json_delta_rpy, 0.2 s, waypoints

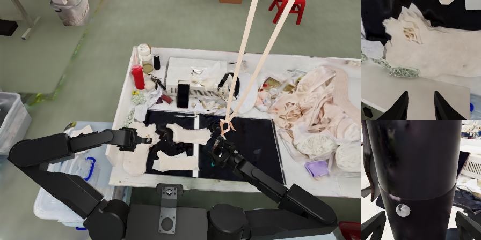R 372 -198 140, 66 75 -9, 75 -66 -1, 81. L 361 204 180, 42 0 -91, -91 1 -42, 29. Camera -104 -29 1082, 55 1 -83, 6 -100 2

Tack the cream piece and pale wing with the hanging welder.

{"right": {"position": {"x": 1.9, "y": -1.1, "z": 1.6}, "rotation": {"roll": 0.0, "pitch": -0.6, "yaw": -0.2}}, "left": {"position": {"x": 2.0, "y": -0.2, "z": 2.3}, "rotation": {"roll": 0.0, "pitch": -0.5, "yaw": 0.4}, "grip": 0.30}}
